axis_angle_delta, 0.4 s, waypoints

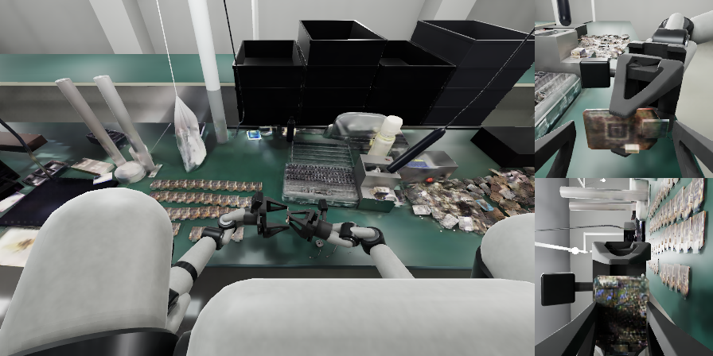R 438 -11 120, 42 91 1, 0 1 -100, 35. L 438 4 122, 0 -100 0, -100 0 1, 75. Base. Camera 66 61 694, 69 0 -72, 0 -100 0

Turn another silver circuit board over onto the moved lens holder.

right position: -0.7 -3.7 -0.2; rotation: -0.96 -0.22 0.17 8.6; gripper: 2.5
left position: 0.4 4.4 -0.4; rotation: 0.99 -0.06 0.09 7.6; gripper: 7.6
base: 0.0 0.0 0.1
